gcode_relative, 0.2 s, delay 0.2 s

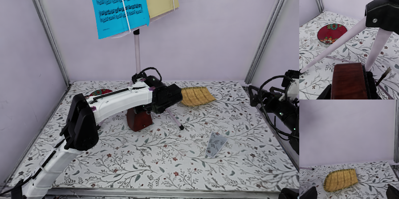R 335 -379 272, 98 18 1, 18 -96 -19, 91. L 395 85 166, 73 48 -49, 54 -84 -3, 46. Camera -177 10 653, 76 3 -65, 3 -100 -1

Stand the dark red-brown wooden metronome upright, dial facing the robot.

T2 G91 G1 X-12.2 Y-5.6 Z0.0 A0.0 B-0.1 C-7.7 S41.3
